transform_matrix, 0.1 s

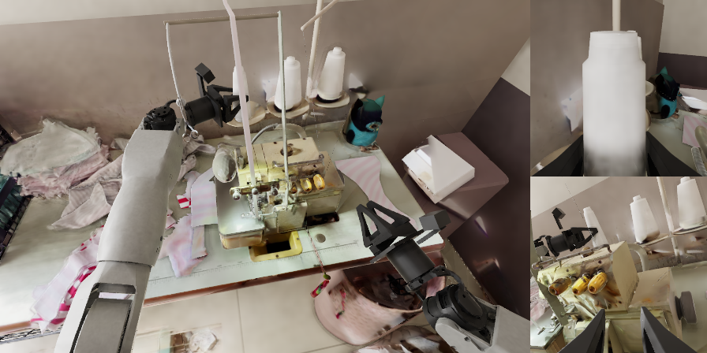R 421 -200 180, 95 30 11, 32 -89 -33, 28. L 786 10 234, 42 -91 -1, -91 -42 0, 44. Base. Head -10 50. Camera 169 52 622, 64 -11 -76, -18 -98 0
right matrix: 0.002 0.318 0.948 0.421 -0.342 -0.890 0.300 -0.200 0.940 -0.325 0.108 0.180; gripper: 0.028
left matrix: 0.009 -0.905 0.425 0.786 -0.007 -0.425 -0.905 0.010 1.000 0.005 -0.010 0.234; gripper: 0.044
base: 0.000 0.000 0.000
head: -0.175 0.867

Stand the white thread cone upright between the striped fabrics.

right matrix: 0.000 0.319 0.948 0.421 -0.345 -0.890 0.299 -0.200 0.939 -0.327 0.110 0.180; gripper: 0.027
left matrix: 0.006 -0.904 0.428 0.788 -0.008 -0.428 -0.904 0.014 1.000 0.002 -0.010 0.236; gripper: 0.037
